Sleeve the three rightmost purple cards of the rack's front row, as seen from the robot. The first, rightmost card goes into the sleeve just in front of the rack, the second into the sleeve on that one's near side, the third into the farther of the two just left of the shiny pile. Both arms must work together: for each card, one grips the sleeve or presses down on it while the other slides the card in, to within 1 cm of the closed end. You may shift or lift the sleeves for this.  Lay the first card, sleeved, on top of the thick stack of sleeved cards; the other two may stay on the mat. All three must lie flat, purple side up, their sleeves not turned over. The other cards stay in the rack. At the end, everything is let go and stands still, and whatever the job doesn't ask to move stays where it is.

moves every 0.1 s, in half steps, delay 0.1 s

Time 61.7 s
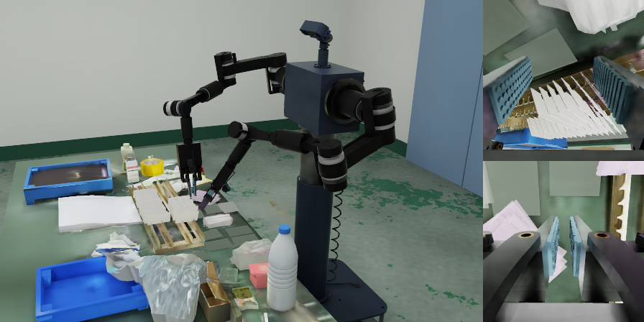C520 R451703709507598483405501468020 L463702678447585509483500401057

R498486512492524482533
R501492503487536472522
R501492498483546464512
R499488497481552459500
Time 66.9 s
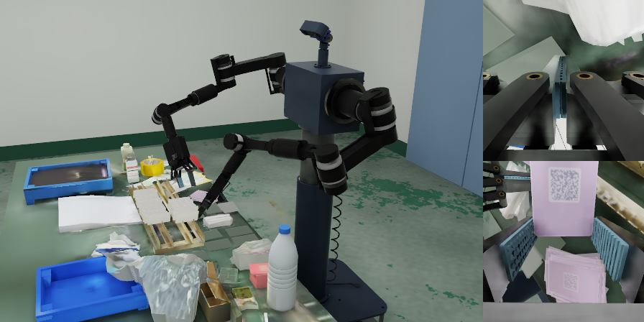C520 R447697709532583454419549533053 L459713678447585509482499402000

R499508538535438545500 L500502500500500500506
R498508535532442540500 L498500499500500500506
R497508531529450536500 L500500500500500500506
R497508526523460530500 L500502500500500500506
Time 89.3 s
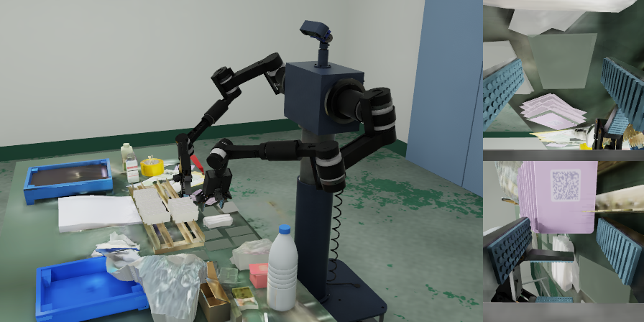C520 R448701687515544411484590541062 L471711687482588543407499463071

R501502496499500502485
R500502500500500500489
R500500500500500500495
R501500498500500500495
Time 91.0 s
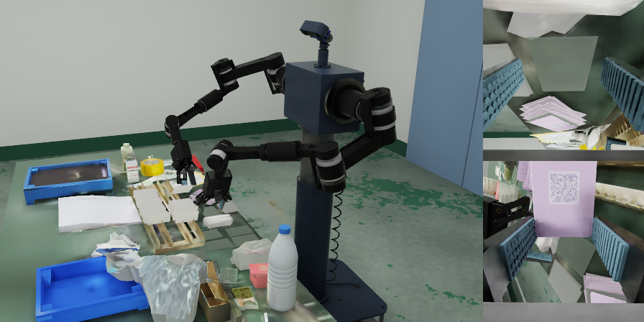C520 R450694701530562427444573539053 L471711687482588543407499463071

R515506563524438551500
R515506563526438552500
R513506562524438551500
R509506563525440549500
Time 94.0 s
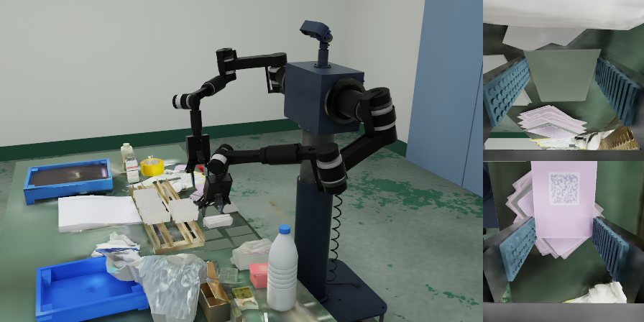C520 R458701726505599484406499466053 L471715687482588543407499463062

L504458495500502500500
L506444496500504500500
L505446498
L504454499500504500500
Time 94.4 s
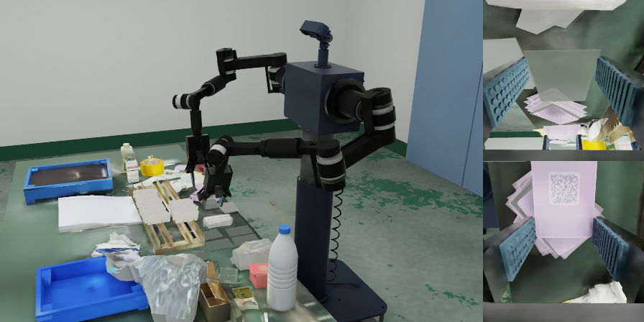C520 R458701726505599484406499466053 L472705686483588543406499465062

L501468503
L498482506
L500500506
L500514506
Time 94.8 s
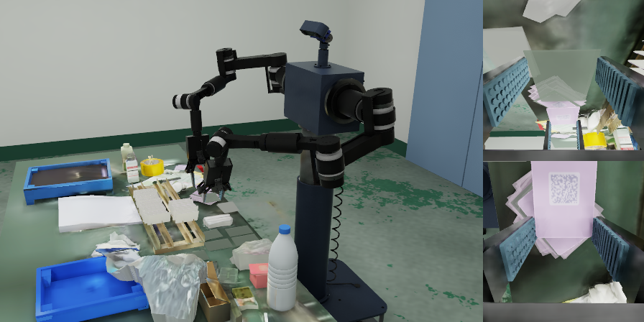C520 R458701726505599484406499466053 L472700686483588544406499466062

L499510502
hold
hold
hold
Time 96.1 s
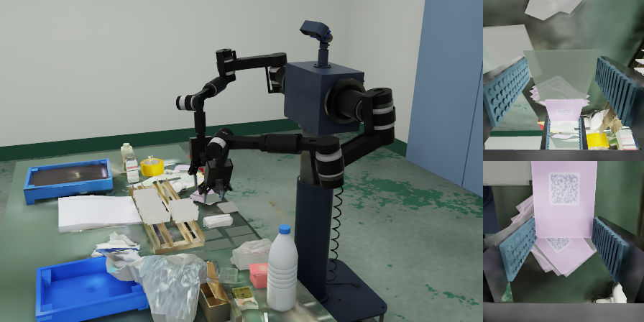C520 R461701719503599483406497466053 L473701688484588544406499467062

R508500477
R508500477
R510500478
R509498476
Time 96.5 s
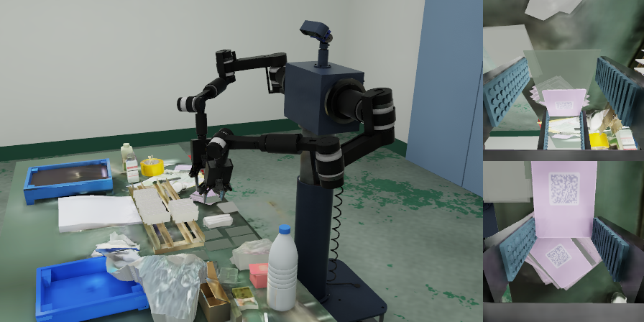C520 R463702714503599483406497466053 L473701688484588544406499467062

R508498471
R509498476
R507498481
R504498489500500500514
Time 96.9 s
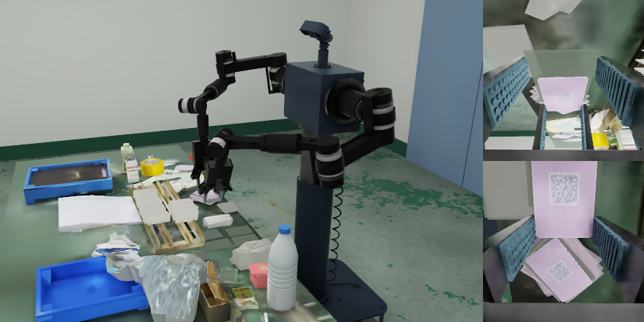C520 R465702709504599483406498466053 L473701688484588544406499467062

R502498494500500500513
R496504516501500496510
R493508536501500492500
R491510535501500492500
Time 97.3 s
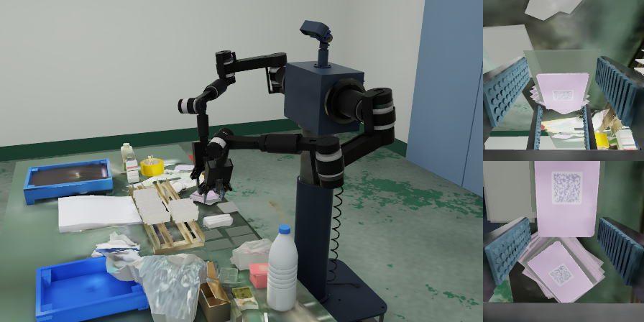C520 R466702708505599483406499466063 L473701688484588544406499467062

R488510527
R493504512
R499500504
hold
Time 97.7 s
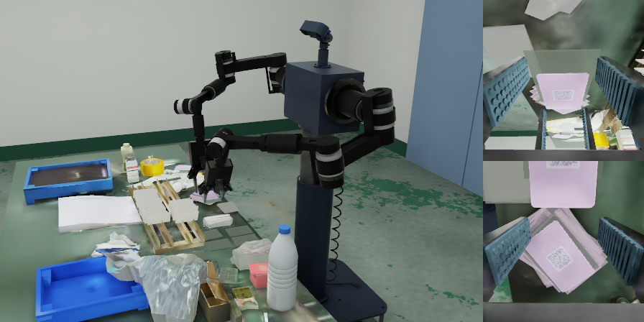C520 R463703714508598484406502466063 L473701688484588544406499467062

hold
R500496494498500499478
R498492487498500499478
R503494480500500500484
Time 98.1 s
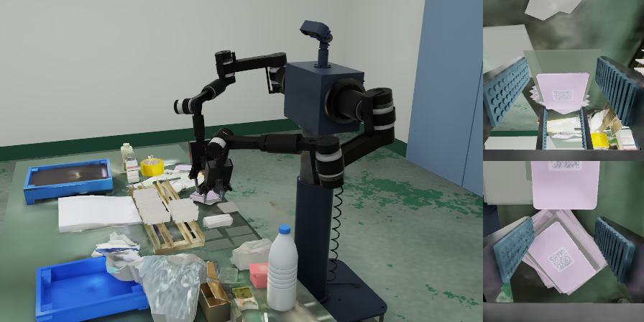C520 R464703714508598484406502466057 L473701688484588544406499467062

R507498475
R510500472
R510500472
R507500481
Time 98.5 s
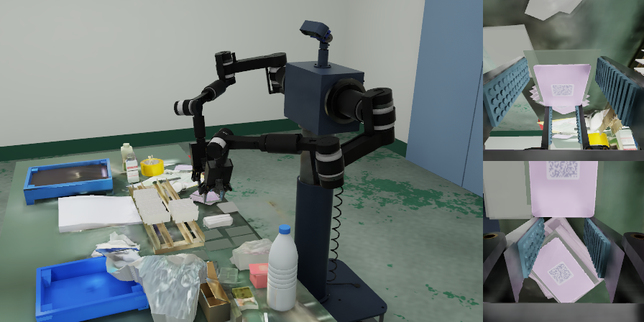C520 R465703709509598484406503466038 L473701688484588544406499467062

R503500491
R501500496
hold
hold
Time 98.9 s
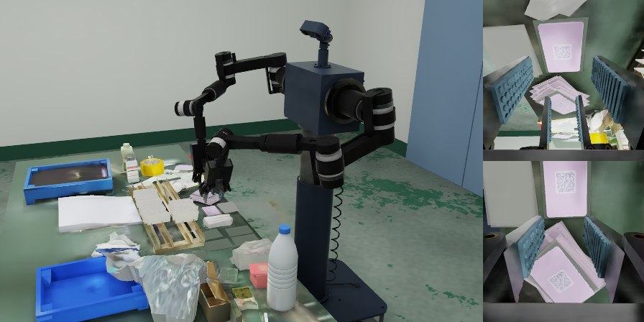C520 R466703707509598484406503466038 L473701688484588544406499467055

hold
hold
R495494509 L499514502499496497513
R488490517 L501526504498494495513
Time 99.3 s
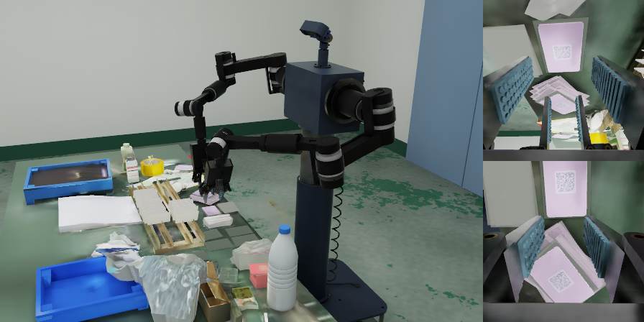C520 R466703707509598484406503466038 L473701687484589544406499466057

R482488521499504497525 L502536505499496497510
R477486523498508495525 L502542505499496497500
R482492508493520485518 L503532503
R489500494489530477505 L501522503
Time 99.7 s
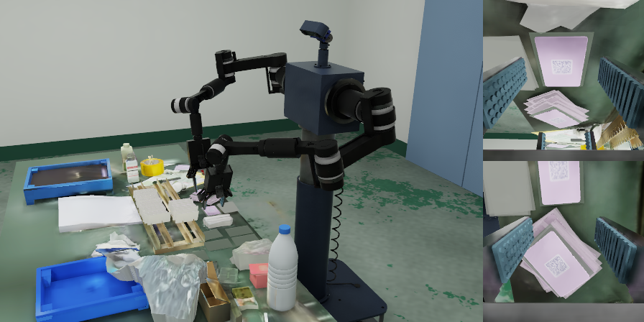C520 R463700710511598481405506471060 L473709688484589542407501463066

R486498486484544467500 L500510500
R481492482482554457500
R475490482480560455500
R475490480479564454500
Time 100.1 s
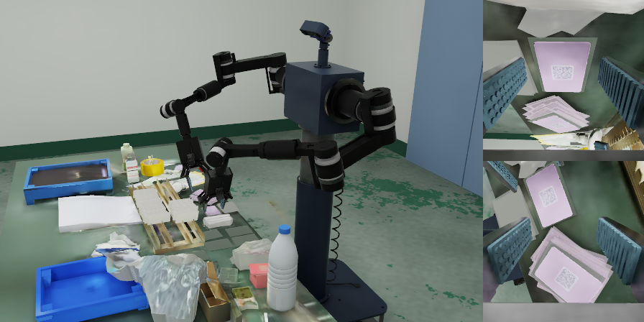C520 R459698707527589463405530503061 L473711688485589542408502462066

R477490481477562451500
R477492481477562451500
R475492480479562454500
R475492482479560454500
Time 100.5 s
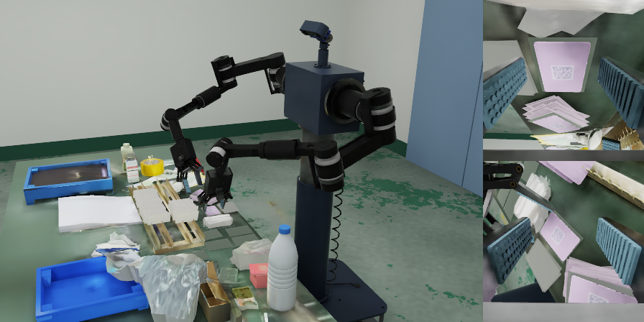C520 R454696702532572438428561533061 L473711688485589542408502462066

R477494487481552459500
R480494491483546464500
R484496490489536472500
R488498491490528479500
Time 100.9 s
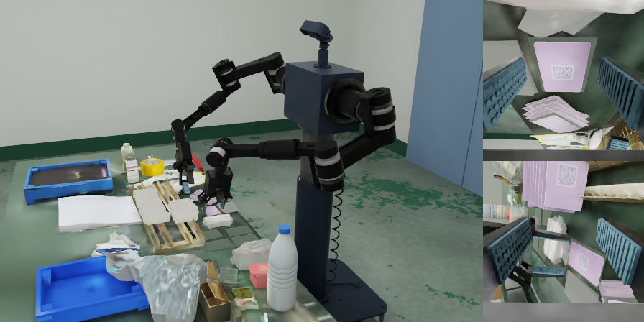C520 R449694698520551416471585544061 L473711688485589542408502462066

R494506481494518487500
R500514470496510492500
R506512472
R507512481
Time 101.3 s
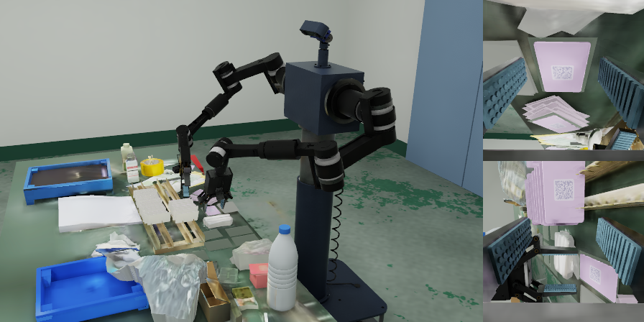C520 R447695694514546412484589543061 L473711688485589542408502462066

R502506490
hold
hold
hold
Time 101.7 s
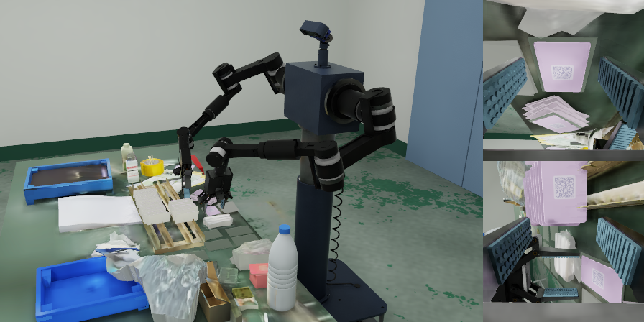C520 R448697692514545412484589543061 L473711688485589542408502462066

hold
L500510500
L500520500
L501518503500502500500
L501514503
L500510500
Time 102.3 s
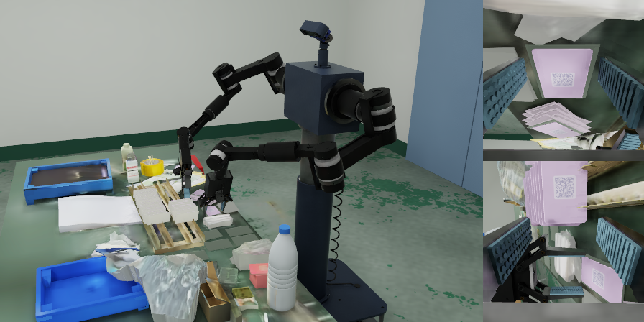C520 R448697692514545412484589543061 L473714688485589542407502463066

L500506500
L500504500502500501490
L500502500502500501490
L500500500500500500492
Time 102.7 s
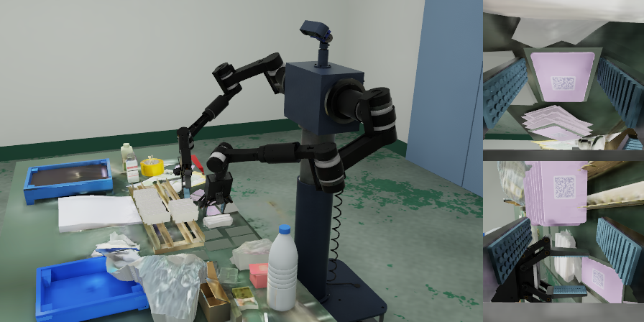C520 R448697692514545412484589543061 L473715688485589542407502463065

L500500500500500500495
L500498500500500500495
L498500499500500500495
L498488493499500502505
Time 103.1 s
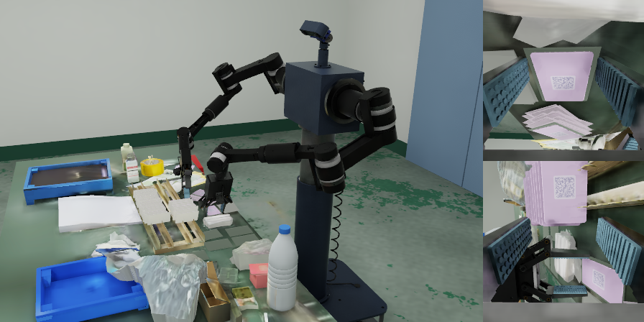C520 R448697692514545412484589543061 L473715689485589543407502463062

L498474489
L495464483
L498460482500498500500
L493472489500486500500
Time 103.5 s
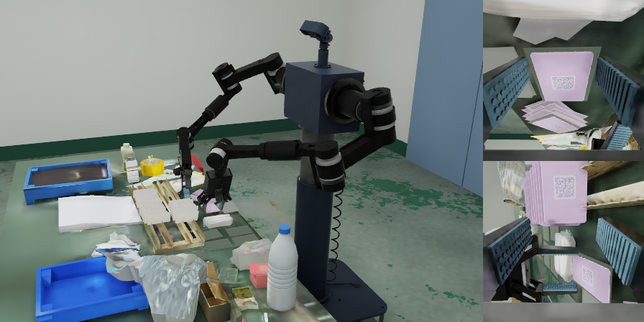C520 R448697692514545412484589543061 L472710686484589542407500463062

L488486498499478502500
L489496507501472503500
L491504512501466503500
L491504514499468502500
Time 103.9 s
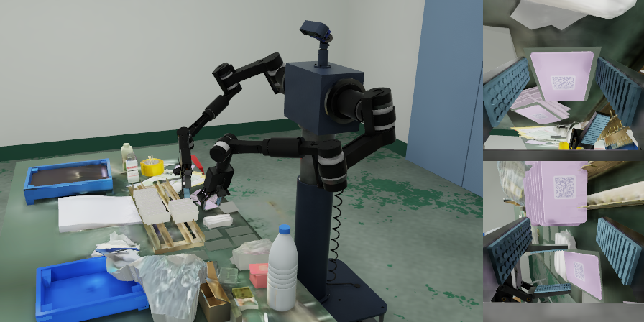C520 R448697692514545412484589543061 L470707686475589539416500445062

L491502514499472502500
L495500509501482503500
L498500506499490502500
hold
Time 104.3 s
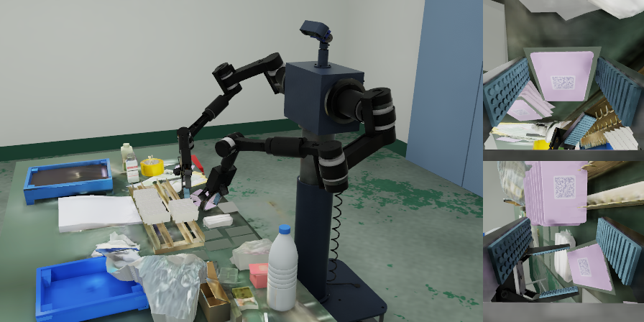C520 R448697692514545412484589543061 L468707688467588533428500430062

hold
hold
hold
L500510500
L498522499
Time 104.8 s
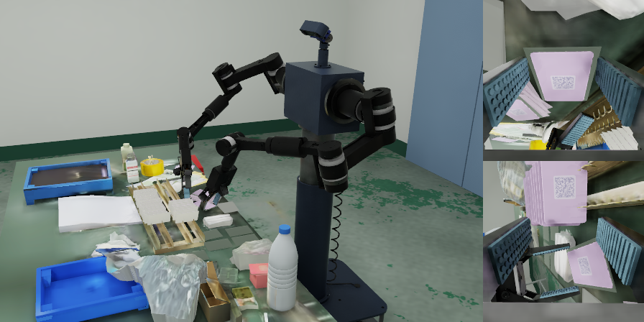C520 R448697692514545412484589543061 L468708688467588533429499429062

L500528500
L502530501
L501522503502502501500
L501514503
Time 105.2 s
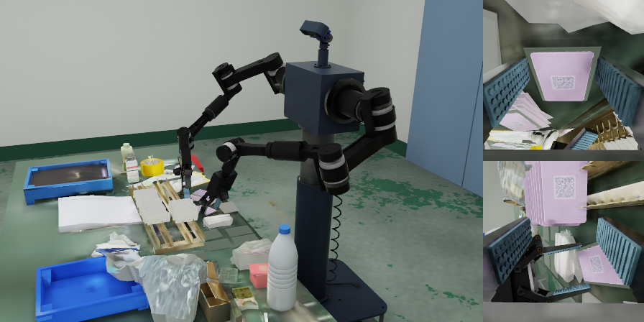C520 R448697692514545412484589543061 L468713688467588533429499430062

L499504497500502500514
L498494495498502499508
L501482496500500500505
L505474498
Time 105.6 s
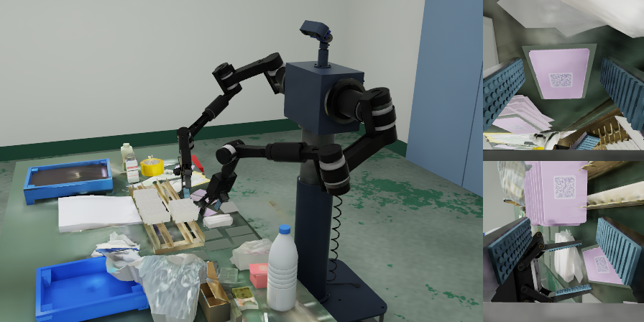C520 R448697692514545412484589543061 L468714688467588534428499431070

L508462495498504499500
L510452489496508501500
L507466481490520503500
L505484474486532503500
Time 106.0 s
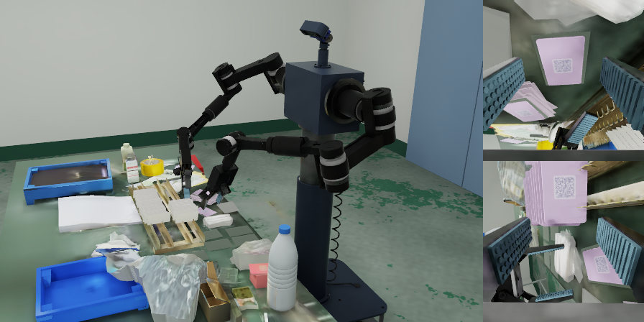C520 R448697692514545412484589543061 L470706686469589533423497436070

L509486463478548503500
L510486450471564504500
L510484444468572505500
L511482442466576505500
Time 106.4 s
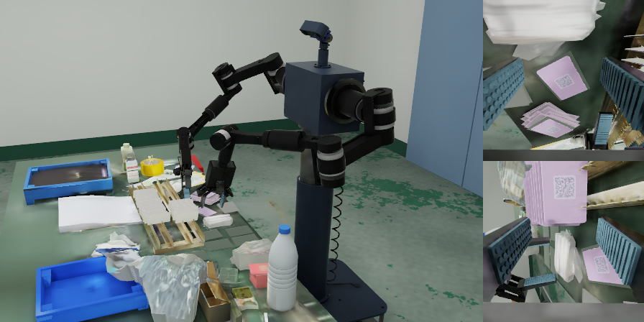C520 R448697692514545412484589543061 L472703678477593528406486468070

L510482438464576506500
L508482437464578506500
L508482437464578506500
L510482438466574507500
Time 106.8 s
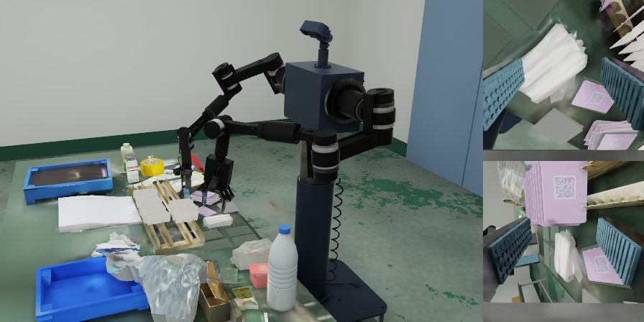C520 R448697692514545412484589543061 L474699662486598510410483540070

L507484445470566506500
L505486451473558505500
L504490461477546504500
L503494467482536504500
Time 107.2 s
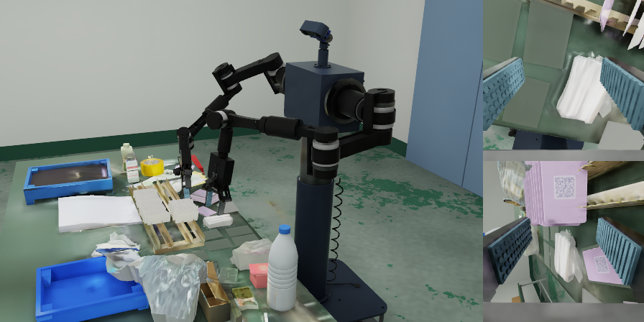C520 R448697692514545412484589543061 L476696652483598495442494581070

L496516469489524502500
L489538471496514501500
L487544476498508499500
L485544482
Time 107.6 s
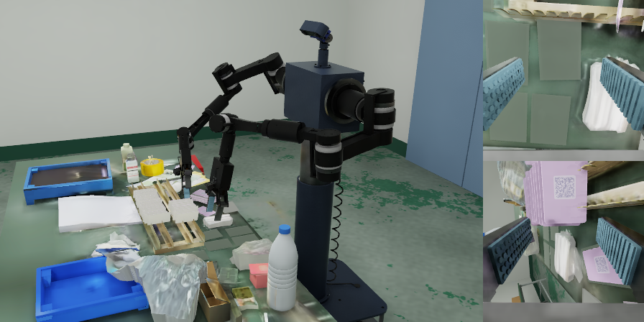C520 R448697692514545412484589543061 L475700646481598491458500591070

L492534493
L500524500
L500512500
hold
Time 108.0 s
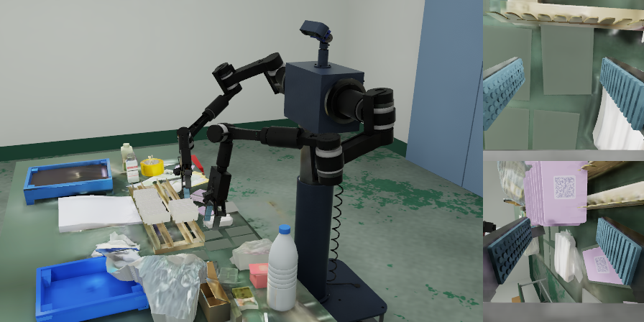C520 R448697692514545412484589543061 L473707643481598491457500590070

hold
hold
R503504492 L498504499497498508500
R508510484498496499500 L496512501493498514500
R508514471496496501500 L496518501488500521500
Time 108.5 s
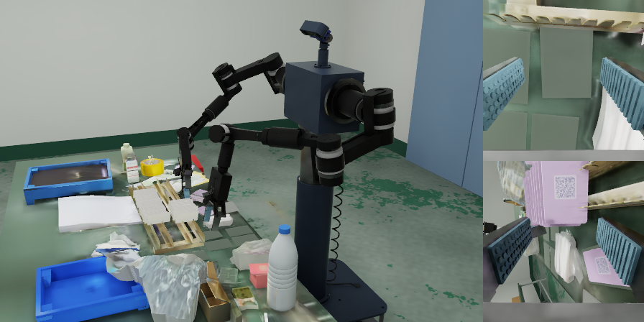C520 R448697691514545412484589543061 L473708643477597489457500590070

R506518462494498500500 L495522502489500526500
R505516468 L496524505492502516500
R503512475 L499526504495502509500
R502508482 L499520502
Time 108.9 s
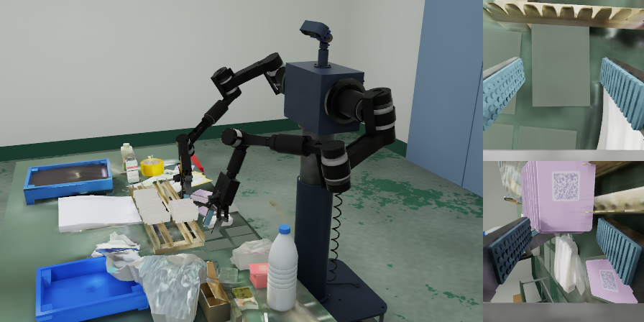C520 R449700685515542411483590540061 L472712644464592482457500590070

R502506488 L501514498
R503502492502500501485 L500508500500498500487
R501500496502500501485 L500504500500498500487
R498502499500500500489 L500500500500500500491
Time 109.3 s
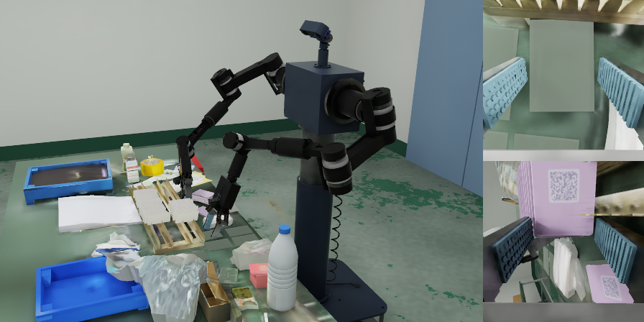C520 R449702683515543411483590541056 L472715644463591482457500590064

R500502500500500500495 L500500500500500500495
R503500499500500500495 L500500500500500500495
R498500499500500500495 L500500500500500500495
R497488497499500502505 L508498503501506498505
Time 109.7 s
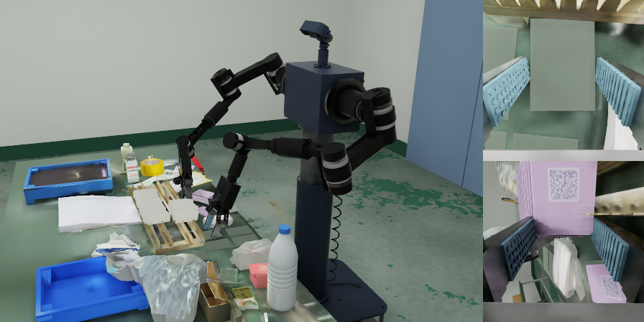C520 R450702683516543411483590541053 L472715644463591482457500590062

R498476495 L517496506501512498500
R498468499 L519498505500514500500
R497466501 L515500505500514500500
R493468519 L506496500500506500514
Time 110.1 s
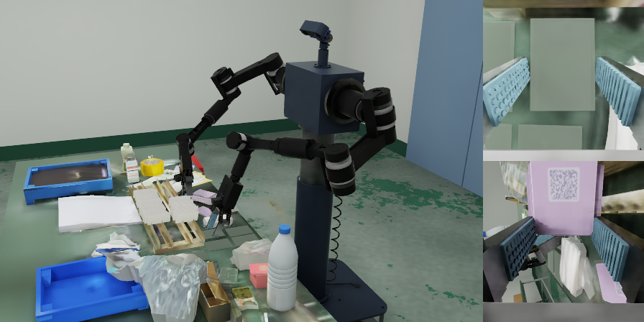C520 R450697682516543411483590540053 L474714645462591485464500593062

R491472537501496503500 L498492495499500502508
R494484534505488510500 L499484497500500500505
R502494524508480518500 L500476500
R511502523512466530500 L496478499503500492500
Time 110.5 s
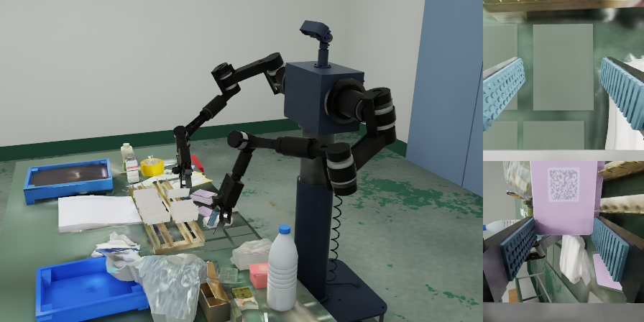C520 R449693687518545412478589541053 L475713645461591486466500594069

R514508524515454540500 L494484500506500483500
R518510528519446547500 L488488498511498470500
R521510531520440550500 L485490499514498461500
R520510533521438552500 L487490500516498463500
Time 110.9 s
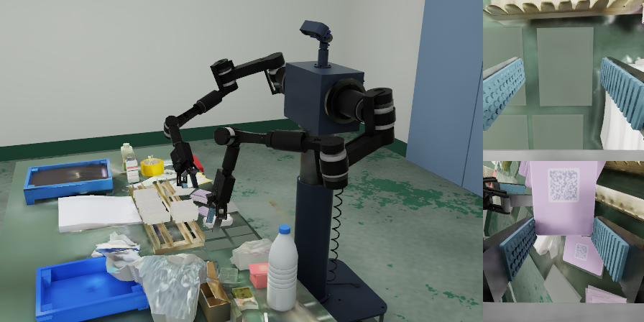C520 R453695694531564430436569534053 L474709644478597491466501594069

R520510533521438552500 L489492502514498469500
R518508532521438552500 L494506504508498479500
R518508532521440552500 L502520507505500487500
R515508529519446547500 L500524500502500494500
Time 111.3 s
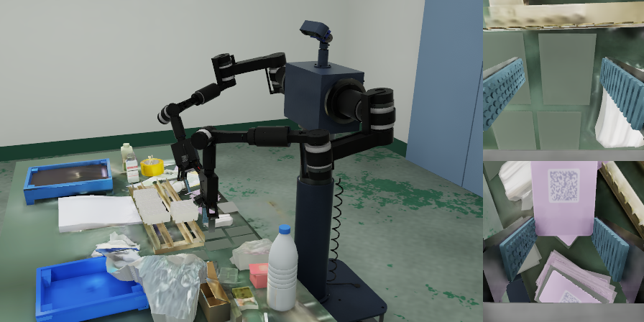C520 R457698702528586457405532503053 L471709643498600499466501594069

R512508526517452542500 L496522501
R507506522514464533500 L498512499
R504504518512472526500
R502502511506480517500
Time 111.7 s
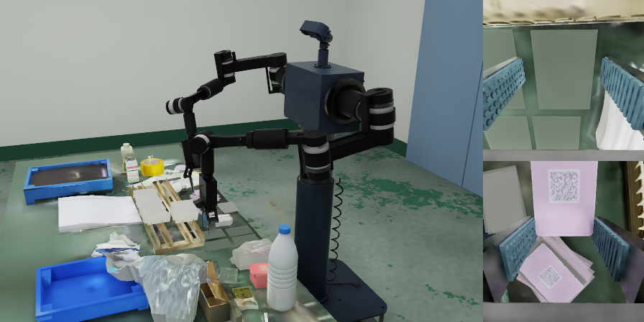C520 R459699707513596474404506474053 L472713644500600500466500594069

R504500506503488510500
R501502504502494505500
hold
hold
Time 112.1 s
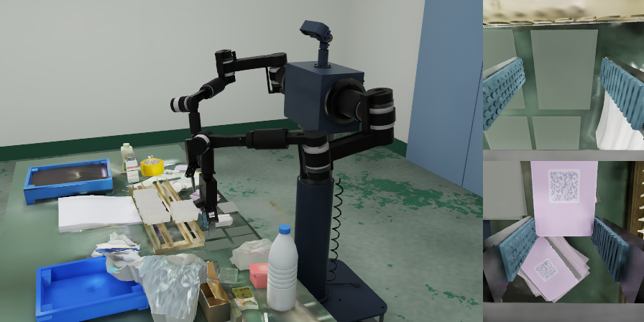C520 R460699708508597478406500465053 L472713644500600500466500594069

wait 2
L497508501
L497516501
L497516501
L497512501
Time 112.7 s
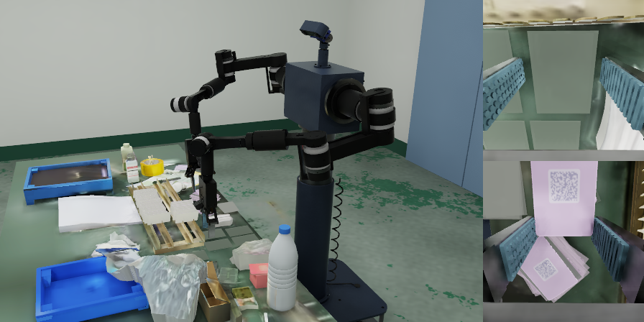C520 R460699708508597478406500465053 L471715644500600500466500594069

L500508500
L500506500
L500504500500500500488
L500502500500500500488
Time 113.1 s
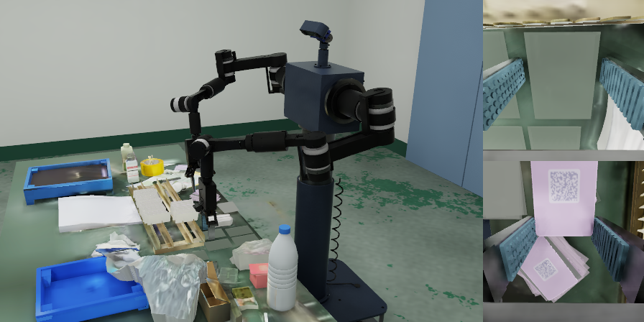C520 R460699708508597478406500465053 L471716644500600500466500594069

L500500500500500500491
L500500500500500500495
L500500500500500500495
L500500500500500500495
L504484501500500500505
L508468501
